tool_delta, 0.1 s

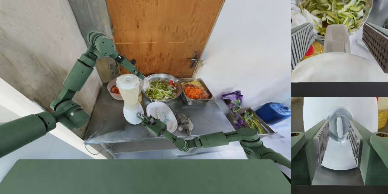R -29 679 410, -63 35 69, 75 5 66, 24. L -39 405 570, 47 79 40, 65 0 -76, 60. Base. Head 0 48. Camera 804, 0 74 68, 100 0 0

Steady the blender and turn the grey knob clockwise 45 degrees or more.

R495501500500501495502 L500500500500500500502 B500500500 E500499
